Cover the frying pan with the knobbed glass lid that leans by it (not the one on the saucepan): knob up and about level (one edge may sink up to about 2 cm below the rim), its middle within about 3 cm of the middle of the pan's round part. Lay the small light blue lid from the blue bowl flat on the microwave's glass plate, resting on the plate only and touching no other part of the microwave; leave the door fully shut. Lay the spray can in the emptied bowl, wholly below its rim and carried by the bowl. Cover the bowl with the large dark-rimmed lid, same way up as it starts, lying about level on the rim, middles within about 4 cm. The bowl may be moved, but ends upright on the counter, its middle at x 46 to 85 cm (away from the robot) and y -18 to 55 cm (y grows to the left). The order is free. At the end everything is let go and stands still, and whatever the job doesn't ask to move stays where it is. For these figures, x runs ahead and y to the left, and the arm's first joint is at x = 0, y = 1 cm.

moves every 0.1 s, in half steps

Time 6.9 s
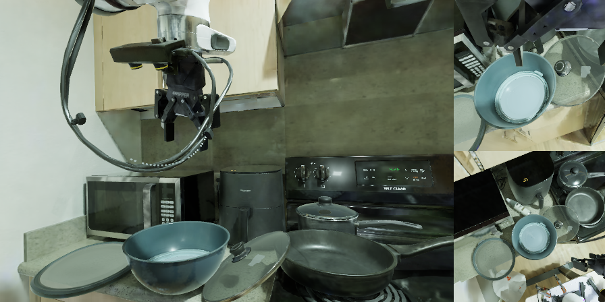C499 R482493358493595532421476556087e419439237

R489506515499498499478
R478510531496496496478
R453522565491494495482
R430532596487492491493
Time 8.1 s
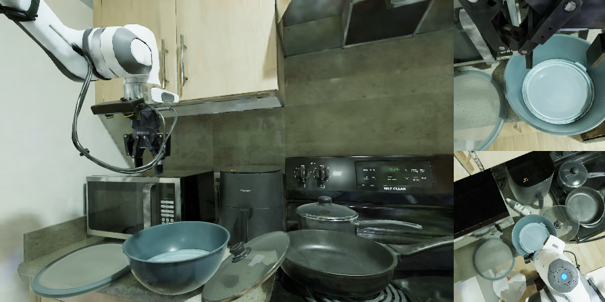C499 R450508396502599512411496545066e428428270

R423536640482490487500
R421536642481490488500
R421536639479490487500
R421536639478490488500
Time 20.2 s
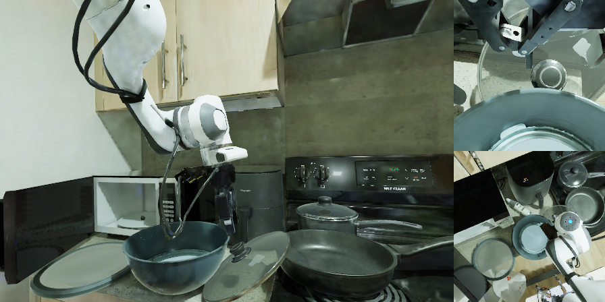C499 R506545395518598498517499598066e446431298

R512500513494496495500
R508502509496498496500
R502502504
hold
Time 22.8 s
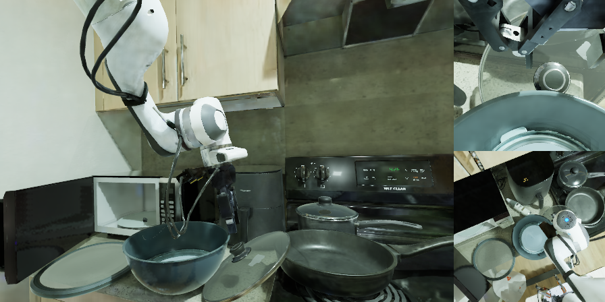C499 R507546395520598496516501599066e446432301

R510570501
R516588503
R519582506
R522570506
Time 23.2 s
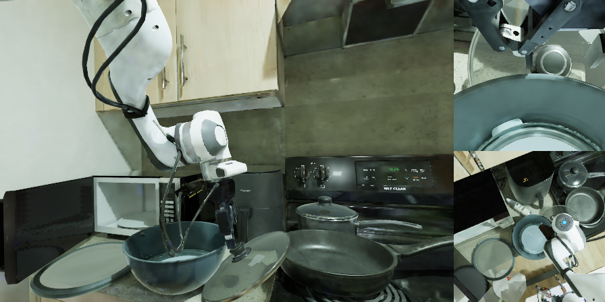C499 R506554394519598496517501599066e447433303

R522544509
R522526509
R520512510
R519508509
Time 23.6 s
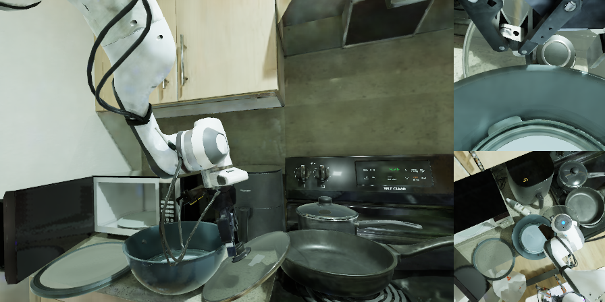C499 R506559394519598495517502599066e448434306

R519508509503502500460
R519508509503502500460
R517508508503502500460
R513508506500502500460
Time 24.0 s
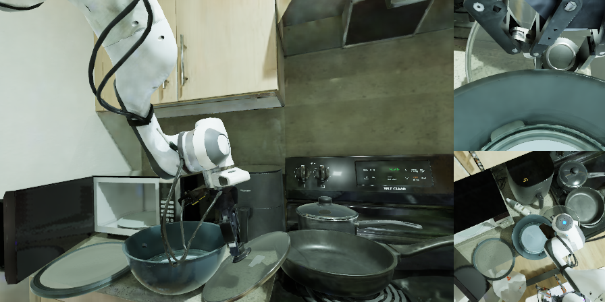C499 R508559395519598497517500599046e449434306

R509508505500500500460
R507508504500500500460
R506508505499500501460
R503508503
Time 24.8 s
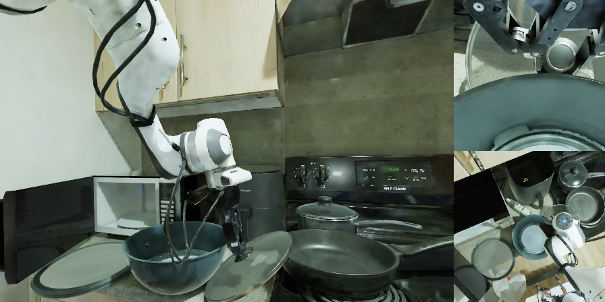C499 R509559396520598497518500598046e449435307

R497508497
R500494497498500496490
R505480497497500492490
R517466496497500489490
R527452494497500489490
R539438492497500492490
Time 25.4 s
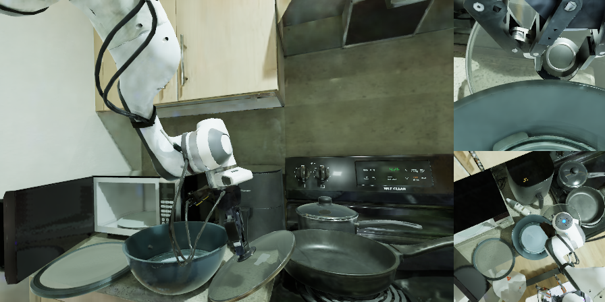C499 R512559395522597496517500598046e449435307

R549424490498500493490
R559406488500500497490
R564394488501498501490
R570380485502498513490
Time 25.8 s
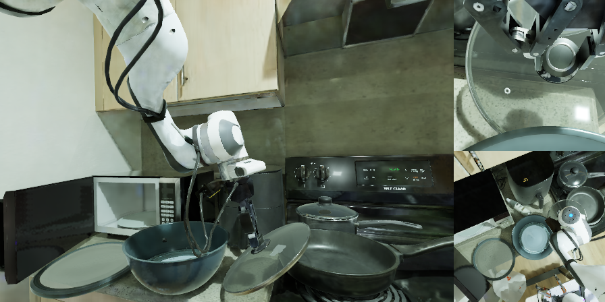C499 R522552394524597495519501598046e451435307

R570370485506498524490
R573360485508496536490
R577352489511496542490
R587374492513494549490
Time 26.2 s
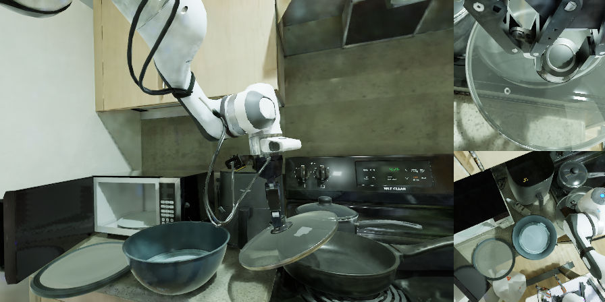C499 R535538389507600497520502598046e456436306

R596400500514494550490
R602448509513494549490
R607484515511494548490
R598504523509492543490
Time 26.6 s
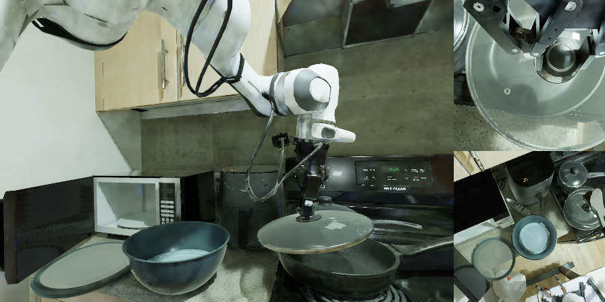C499 R550532385486599502521501598046e466442311

R589508526511492539490
R570496530510492531490
R551480533510494525490
R526462534509494516490
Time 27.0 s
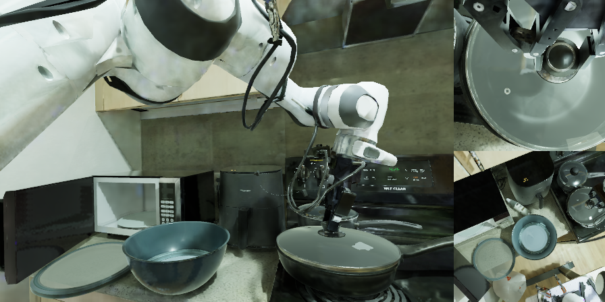C499 R565542384469595504520503598046e485460318

R505448534509494511490
R490440529507494507490
R484436526507494504490
R483436519507496504490
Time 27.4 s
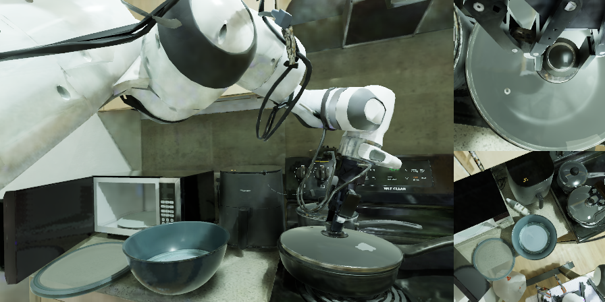C499 R567542386467594504519503598046e489466320

R481440515507496504490
R482448511507498504490
R485464505
R489480503
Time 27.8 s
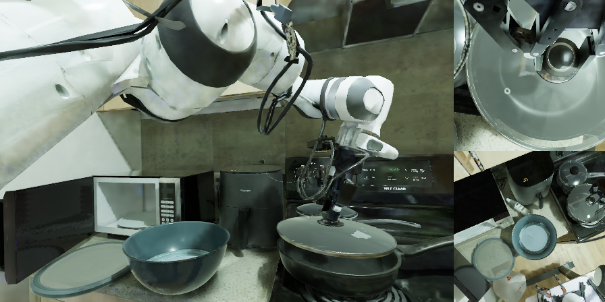C499 R565536388465594506517501598046e489466319

R492490503
R494496500
R496500499
R496500496
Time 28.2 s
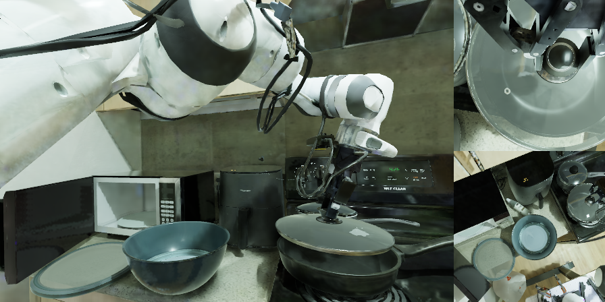C499 R565535389465594506517500598046e489465319

R496502496
R497500497
hold
hold
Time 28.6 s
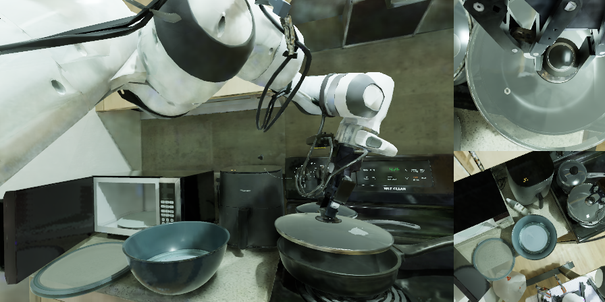C499 R564534388465593507518499598046e488465319

R500506500
R501510499
R503510500
R504506501
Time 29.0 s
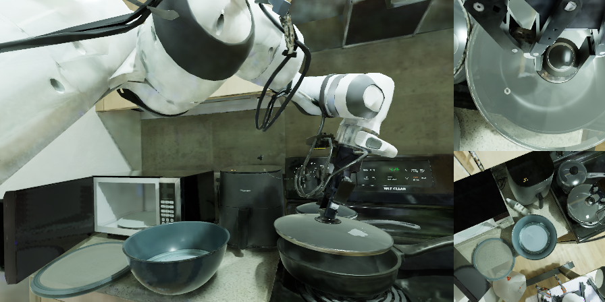C499 R564534388464593507518500598046e488464319

R504504501
R503500503
hold
hold
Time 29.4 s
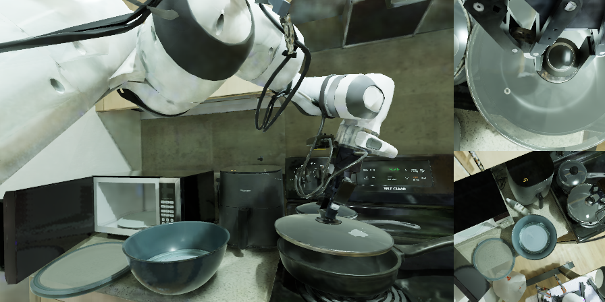C499 R564535388465593507518499598046e488464319

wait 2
R503518500
R504534501
R504546501501500499490
R503552500
R501548499
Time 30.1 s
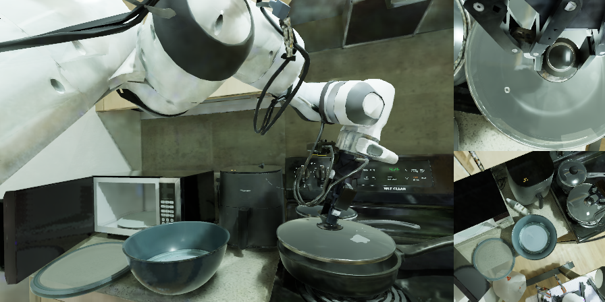C499 R565539389466594508517498599046e488464319

R500544500
R497538500
R499526501
R500512503
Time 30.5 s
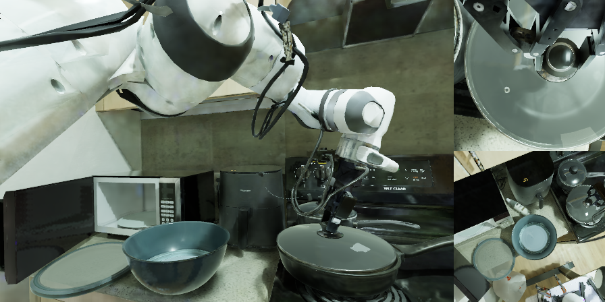C499 R565543388466594508518498598046e488464319

R501508501
R501508501500500500516
R501508501500500500516
R501508501500500500516
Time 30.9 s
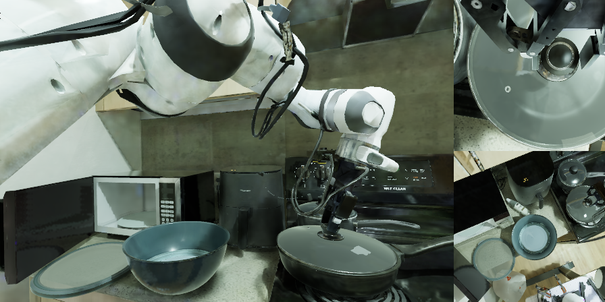C499 R565543388466594508518498598057e488464319

R501510501500500500510
R500510500
R500510500
R500510500
R500510500
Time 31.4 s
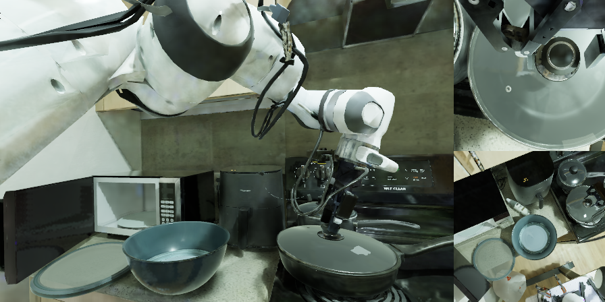C499 R565543389466594508518498598062e488464319

R500508500
R500506500
hold
hold
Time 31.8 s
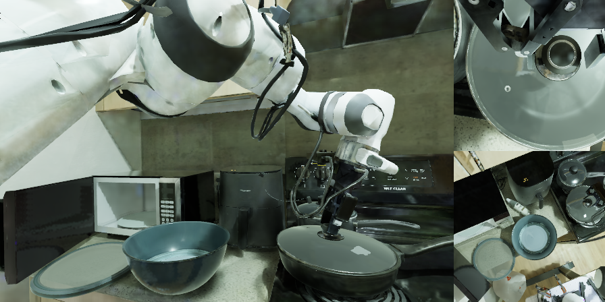C499 R565544389466594508518498598062e488464319

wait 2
R508480497
R514464496
R503444497504488498483
R486428498505474497483
R452444497510458495486
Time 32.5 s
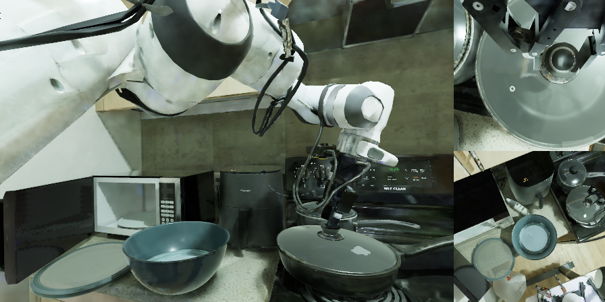C499 R565539390467594509511494599046e487463319

R423460499511446494500
R398480497512438492500
R386494495512436489500
R380502490513434488500
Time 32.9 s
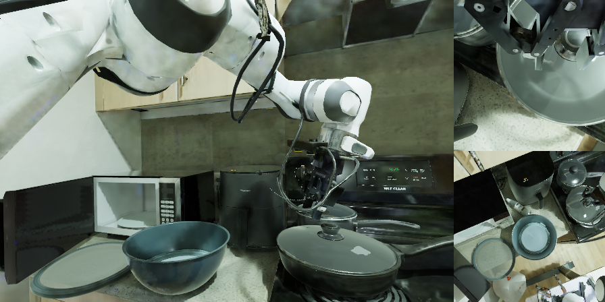C499 R554536393468594508481486597045e480455318

R377504487513432488500
R376506483515432486500
R376508483516432485500
R373514483515432484500
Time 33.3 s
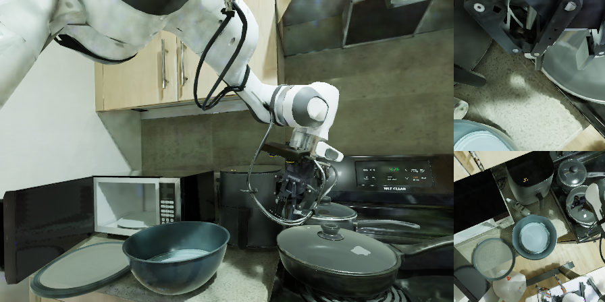C499 R537538396470595507450478584045e470446313

R372518482515432484500
R369522485515432484500
R370524486516432482500
R375526487516434482500
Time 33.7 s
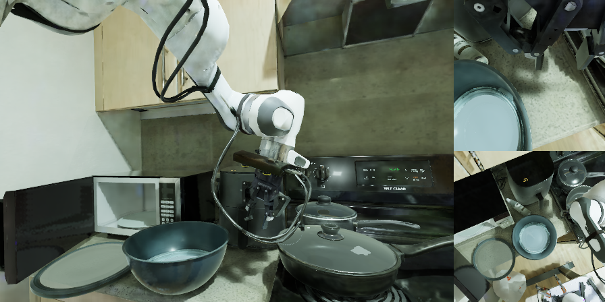C499 R518543397473596507424474560045e461439308

R380524487516434482500
R406516485512448484500
R431508484509458487500
R464498484505474488500
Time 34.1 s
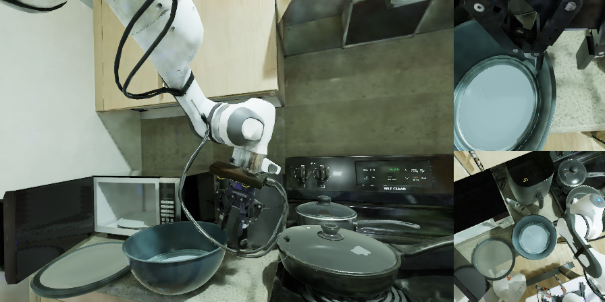C499 R503548398475597508411474538045e455435305

R486492485502484491500
R499490486500492492500
R504488490500494492500
R505490491500494492500
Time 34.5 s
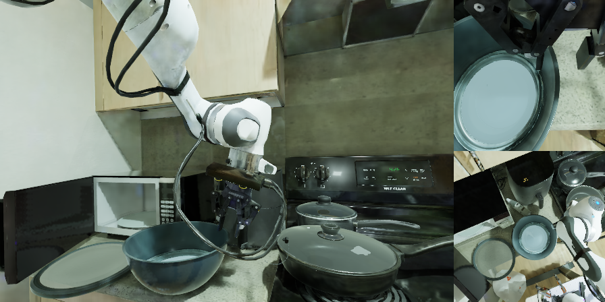C499 R502548397476597508410475535045e453434303

R504490493498494493500
R503490494500496494500
R501492496
R500496497
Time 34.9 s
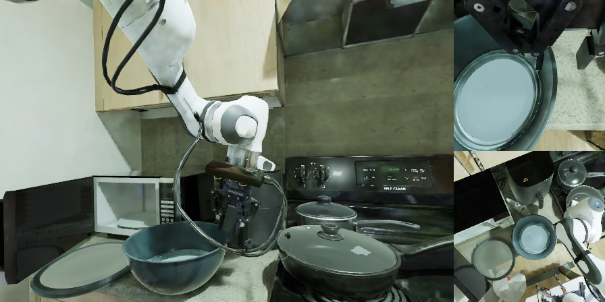C499 R502546396479597507408478532045e452434302

hold
hold
R503502500
hold
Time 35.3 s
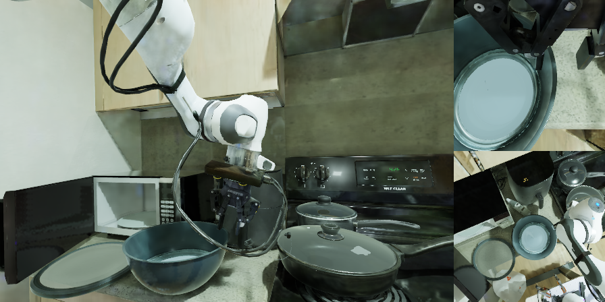C499 R502546396479598507408478532045e452433302

hold
hold
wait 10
R496522504
R491544508
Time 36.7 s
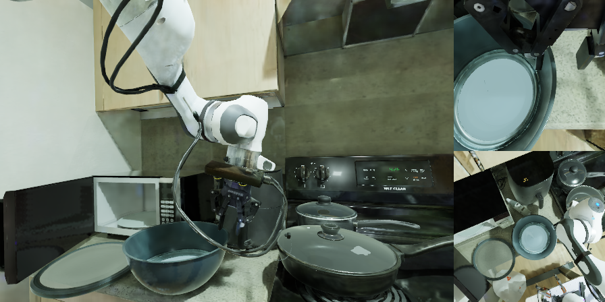C499 R502547396479598508408478533045e453434302

R485566511
R478582513
R478572510
R481558507
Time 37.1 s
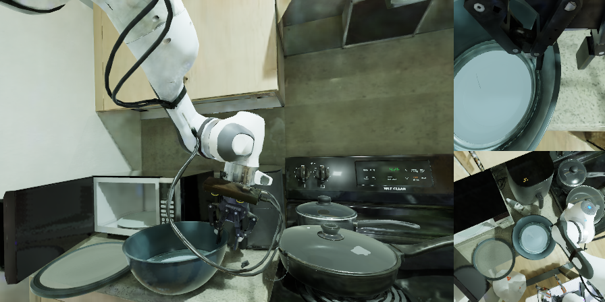C499 R500558397480598507408479533045e455436306

R485532505
R489514503
R489502503
R489498503
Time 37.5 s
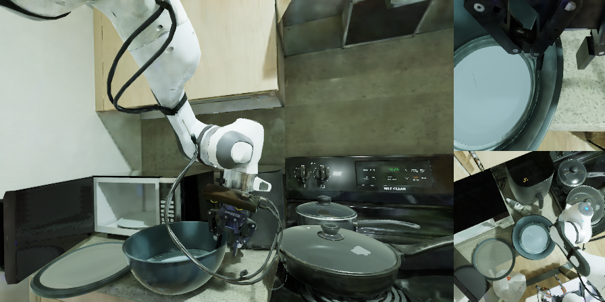C499 R500561398480598506408479533045e456437308

R490500502503502503460
R493500499501500501460
R497500497501500501460
R498498496500500500469
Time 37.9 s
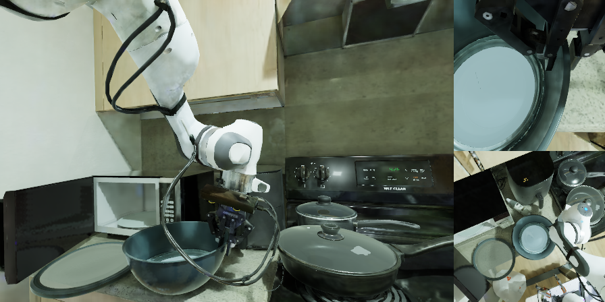C499 R499561398479597507408478533015e455437308

R501496496500500500479
R501496496500498500490
R500496497500498500493
R501498499500498500493
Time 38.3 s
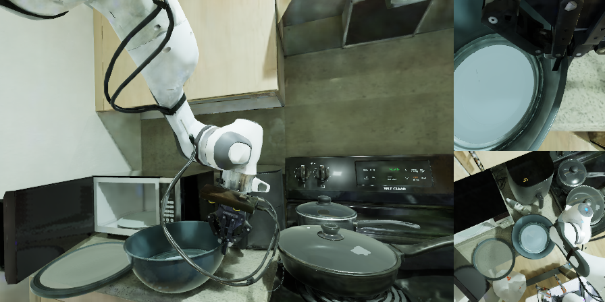C499 R499561398479597507408478533006e455436307

R503498500500500500494
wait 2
R503480500498500496494
R504462498497500492494
R507432493492500476494
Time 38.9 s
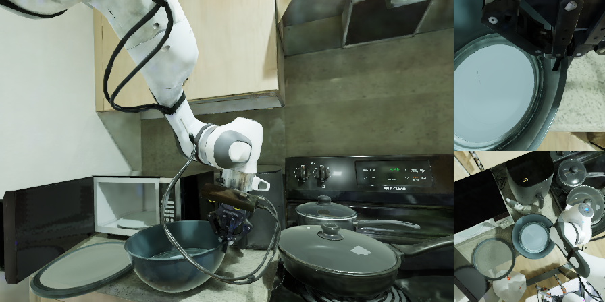C499 R499559398481598507408480533006e454436306

R509404490487500464494
R502388486482502454494
R495384482480502450494
R488394481479504449494
